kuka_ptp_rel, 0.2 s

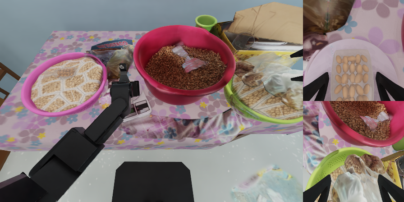R joints -22 74 7 -90 -49 77 30, 482 -392 282, 38 56 -74, 92 -16 35, 70. L joints 16 -13 -38 94 11 42 -61, 582 138 41, 66 6 -74, 8 -100 -1, 71. Torso joints 12. Base. Camera 219 24 529, 51 -1 -86, 0 -100 1

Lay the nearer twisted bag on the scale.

R: GRIP(70.8)
L: GRIP(66.6)
